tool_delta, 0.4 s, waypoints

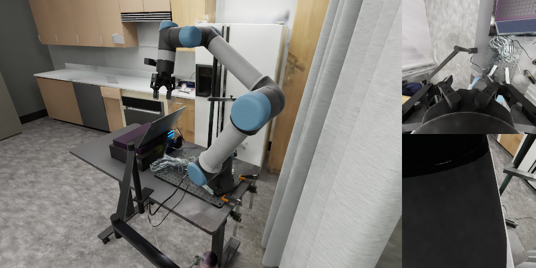R -169 276 914, -13 96 -23, 44 27 86, 85. Camera 785, 0 44 90, 100 0 0

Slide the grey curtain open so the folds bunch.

R360397457516490438500
